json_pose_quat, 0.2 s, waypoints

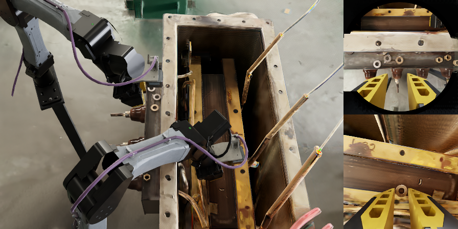R 386 -233 759, 38 -13 -91, -22 -97 5, 21. L 260 2 878, 41 -18 -90, -39 -92 1, 35. Camera 127 -543 1702, 19 47 -86, 93 -38 0
{"right": {"position": [0.386, -0.233, 0.759], "rotation": [0.047, 0.973, -0.105, 0.202], "gripper": 0.021}, "left": {"position": [0.260, 0.002, 0.878], "rotation": [0.049, 0.955, -0.191, 0.223], "gripper": 0.035}}

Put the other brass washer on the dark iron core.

{"right": {"position": [0.405, -0.225, 0.757], "rotation": [0.027, 0.967, -0.101, 0.230], "gripper": 0.000}, "left": {"position": [0.266, -0.006, 0.870], "rotation": [0.045, 0.953, -0.187, 0.232], "gripper": 0.034}}
